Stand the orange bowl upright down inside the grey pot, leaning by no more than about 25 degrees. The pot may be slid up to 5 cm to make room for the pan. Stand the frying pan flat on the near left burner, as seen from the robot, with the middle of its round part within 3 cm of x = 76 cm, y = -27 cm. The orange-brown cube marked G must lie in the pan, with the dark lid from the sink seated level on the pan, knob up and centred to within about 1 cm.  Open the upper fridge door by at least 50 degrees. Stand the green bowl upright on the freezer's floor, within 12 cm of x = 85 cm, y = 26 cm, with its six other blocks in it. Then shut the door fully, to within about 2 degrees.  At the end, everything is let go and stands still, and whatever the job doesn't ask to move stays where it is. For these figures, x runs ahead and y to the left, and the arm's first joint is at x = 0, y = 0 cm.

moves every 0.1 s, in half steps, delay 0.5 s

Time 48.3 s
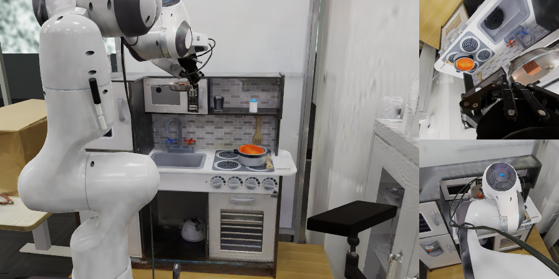C517 R486552563517578560431466564007e446487413

R551616522
R543614537
R540612545
R534602548
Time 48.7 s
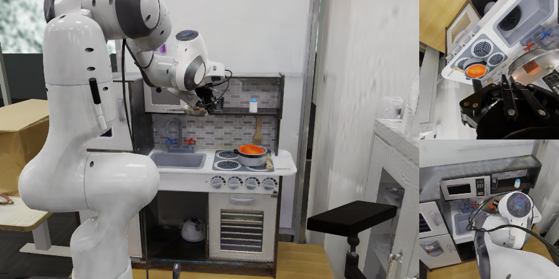C517 R499575560518578560432466565007e447490422

R531596545
R521568535
R514546525
R506516514
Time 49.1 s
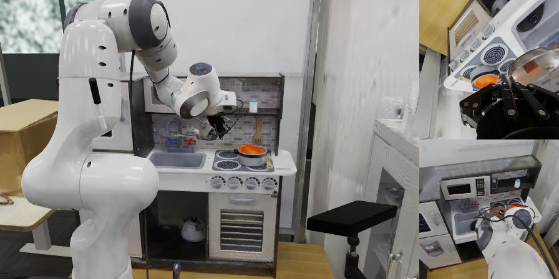C517 R509600565518578559432466565007e450498439

R500500506
R500496503
hold
hold
